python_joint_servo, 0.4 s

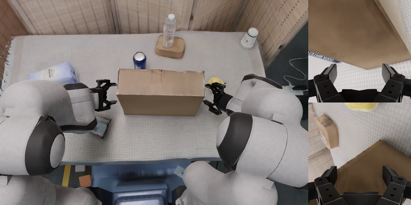R joints -56 2 32 -153 98 134 -79, 458 -317 129, 65 50 -57, -67 1 -74, 70. L joints -12 4 5 -150 -107 142 151, 472 111 122, 44 -64 -63, -80 4 -59, 70. Camera -17 -47 1121, 40 -2 -92, -2 -100 2
right.servo_j([-0.971, 0.034, 0.558, -2.674, 1.714, 2.338, -1.385])
right.gripper.move(0.070)
left.servo_j([-0.201, 0.071, 0.082, -2.610, -1.865, 2.485, 2.640])
left.gripper.move(0.070)

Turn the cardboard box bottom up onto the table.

right.servo_j([-0.971, 0.051, 0.558, -2.663, 1.710, 2.341, -1.382])
left.servo_j([-0.199, 0.065, 0.081, -2.612, -1.862, 2.485, 2.639])
